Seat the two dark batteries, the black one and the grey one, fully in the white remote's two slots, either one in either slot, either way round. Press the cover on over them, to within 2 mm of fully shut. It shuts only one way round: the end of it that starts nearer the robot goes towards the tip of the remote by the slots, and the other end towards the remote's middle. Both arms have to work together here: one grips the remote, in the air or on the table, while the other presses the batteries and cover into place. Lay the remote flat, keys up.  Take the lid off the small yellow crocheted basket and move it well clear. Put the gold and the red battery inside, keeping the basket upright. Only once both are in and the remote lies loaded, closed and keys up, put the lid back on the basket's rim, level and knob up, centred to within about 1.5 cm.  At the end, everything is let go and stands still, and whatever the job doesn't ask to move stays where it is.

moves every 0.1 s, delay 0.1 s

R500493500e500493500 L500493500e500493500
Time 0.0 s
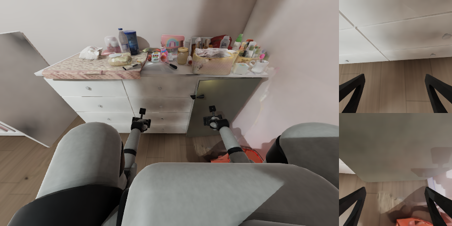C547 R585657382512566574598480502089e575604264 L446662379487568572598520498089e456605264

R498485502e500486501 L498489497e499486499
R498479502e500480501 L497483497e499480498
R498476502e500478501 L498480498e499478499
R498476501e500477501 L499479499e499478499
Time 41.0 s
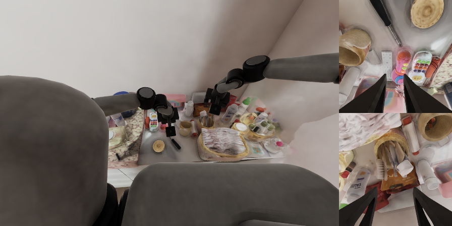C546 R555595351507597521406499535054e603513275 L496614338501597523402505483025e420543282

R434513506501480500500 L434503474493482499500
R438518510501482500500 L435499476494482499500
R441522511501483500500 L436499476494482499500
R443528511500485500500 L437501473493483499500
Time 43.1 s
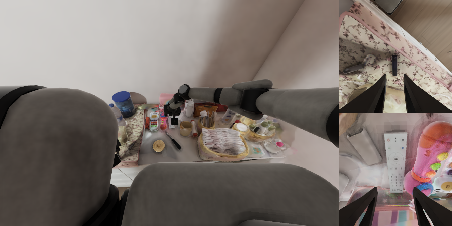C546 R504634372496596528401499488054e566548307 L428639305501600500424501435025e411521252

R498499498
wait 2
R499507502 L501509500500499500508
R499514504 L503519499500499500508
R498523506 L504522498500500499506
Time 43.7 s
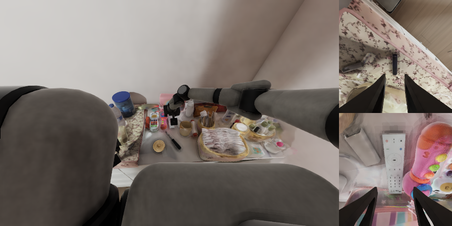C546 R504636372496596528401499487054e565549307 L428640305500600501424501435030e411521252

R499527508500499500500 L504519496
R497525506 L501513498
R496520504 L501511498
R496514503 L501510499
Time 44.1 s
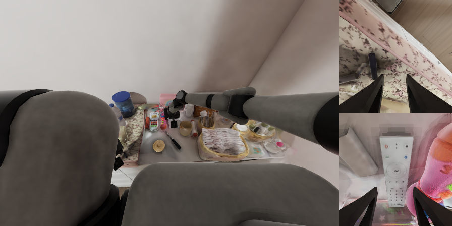C546 R504646375496596528401500487054e558554308 L428647305501600501424501435033e410526255

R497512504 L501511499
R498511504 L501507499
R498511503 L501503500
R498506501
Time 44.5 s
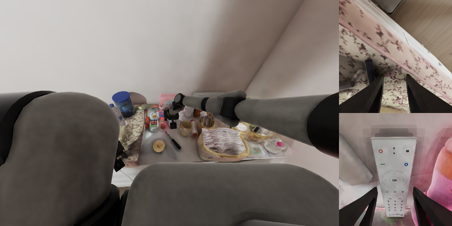C546 R503651376496596528401499487054e553557308 L429650304501600501424501435033e410528256

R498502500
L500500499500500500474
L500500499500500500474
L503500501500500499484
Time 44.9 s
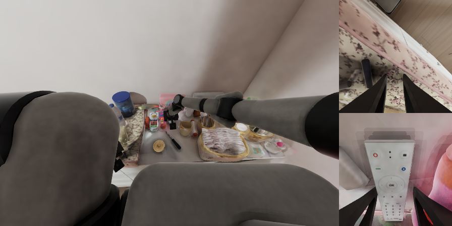C546 R503653376495596528401499487054e551557308 L428650304500600500425501434014e410528256

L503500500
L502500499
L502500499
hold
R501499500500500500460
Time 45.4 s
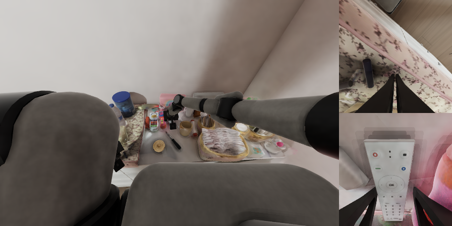C546 R503653376495596528401499487054e551558308 L428650304500600501424501434003e410528256

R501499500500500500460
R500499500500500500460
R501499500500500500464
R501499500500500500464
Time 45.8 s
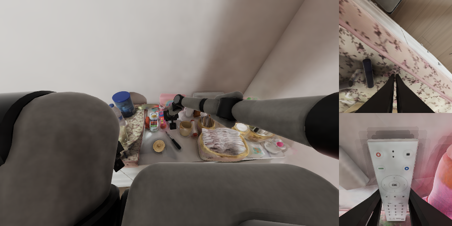C546 R503653376495596528401499487037e551558308 L428650304500600501424501434003e410528256

R501499500500500500464
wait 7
L501489500500500500522
L502478500500500500522
L509475502500501500514
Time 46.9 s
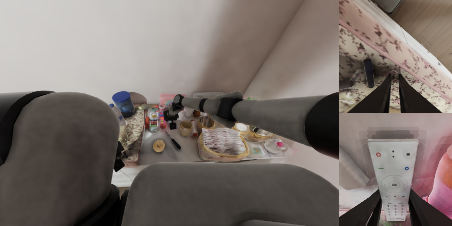C546 R503653376495596528401499487037e551558308 L429649304501600501424502435017e410528256

L512479504
L521486503
L525489504499501501500
L513492505
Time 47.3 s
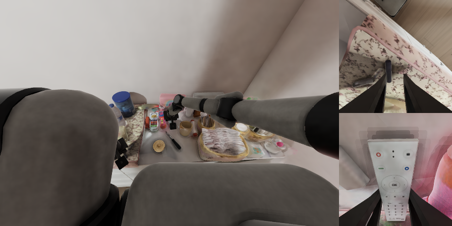C546 R503653376495596528401499487037e551558308 L436643305501600500423501436025e410525254

L505495503
L499497501
L498497501
L499497501
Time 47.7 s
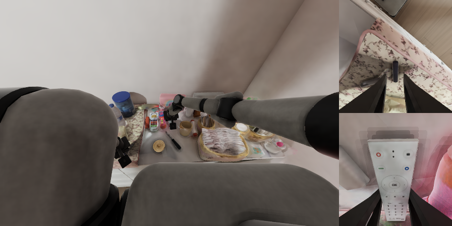C546 R503653376495596528401499487037e551558308 L438642306501600500423501436025e410525255

L499498500
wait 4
L499508500500500500509
L499517500500500500509
L499519501500501500505
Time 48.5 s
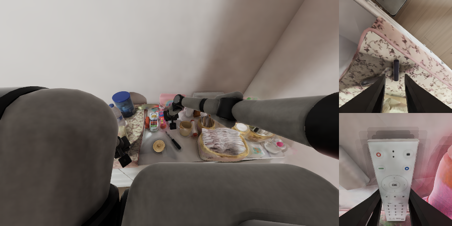C546 R503653376495596528401499487037e551558308 L438643306500600500423500436030e410525255

L500516500
L500512500
L499512501
L499508501
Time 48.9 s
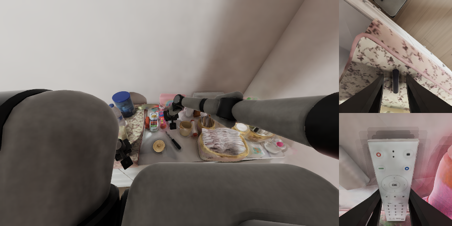C546 R503653376495596528401499487037e551558308 L439648306500600499423500436033e410530257

L499504501
L499501502
L499501502
L498501502501500500474
